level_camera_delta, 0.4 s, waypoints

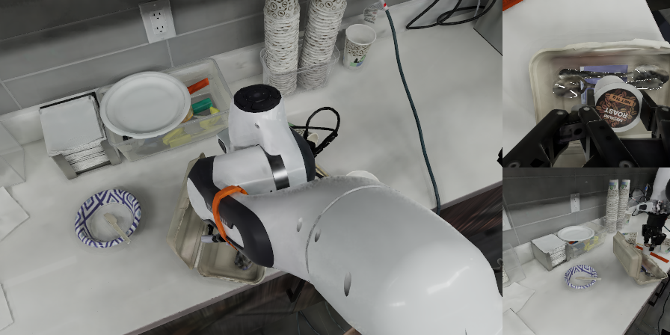R 12 777 372, 1 100 -3, -20 -3 -98, 45. Camera 907, 0 85 52, 100 0 0

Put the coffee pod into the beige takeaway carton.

R440555445504494501460
